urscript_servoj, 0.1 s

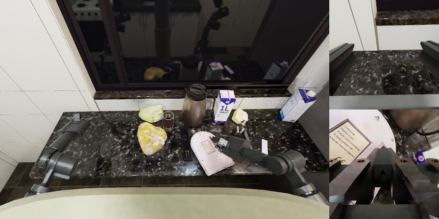R joints -96 65 80 -109 30 49 -54, 554 -268 61, 69 29 -67, 71 -46 53, 0. L joints -80 -94 105 -109 30 37 -26, 651 403 161, 91 3 -40, 3 -100 0, 78. Torso joints 244. Base. Camera 118 -2 795, 67 0 -75, 0 -100 0
servoj([-1.6819, 1.1343, 1.4021, -1.9031, 0.5161, 0.8637, -0.9347]) # right
rq_move(255) # right
servoj([-1.3939, -1.6337, 1.8382, -1.8963, 0.5254, 0.6407, -0.4527]) # left
rq_move(0) # left
set_torso([0.244])
set_base([0.000, 0.000, 0.0000])

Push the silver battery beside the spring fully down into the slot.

servoj([-1.6755, 1.1414, 1.4002, -1.8929, 0.5110, 0.8778, -0.9352]) # right
rq_move(253) # right
set_base([0.000, 0.000, 0.0005])
